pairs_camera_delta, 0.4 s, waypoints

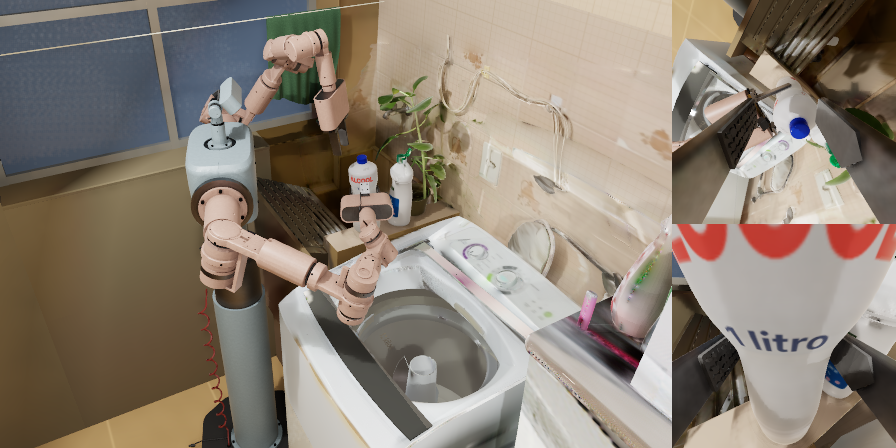R 89 -103 1865, 0 -39 92, 100 -7 -3, 76. L 14 -234 1776, 18 81 55, 34 -58 74, 56. Camera 1603, 0 -83 -56

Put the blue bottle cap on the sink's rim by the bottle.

R: position x=-47 y=-3 z=+0 rotation rx=-0.5 ry=-2.6 rz=-7.1 grip=-41 | L: position x=+3 y=+0 z=+2 rotation rx=+0.0 ry=-0.5 rz=-0.3 grip=+1
